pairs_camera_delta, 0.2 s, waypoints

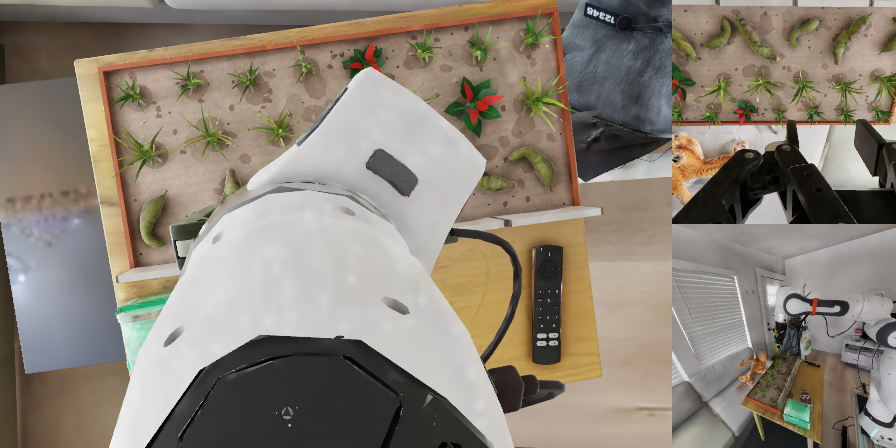R -31 -14 435, -8 -20 98, -99 16 -5, 45. Camera 777, 5 6 -100

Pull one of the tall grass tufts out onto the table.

position x=-32 y=-13 z=+31 rotation rx=+0.6 ry=+0.6 rz=+0.6 grip=+1
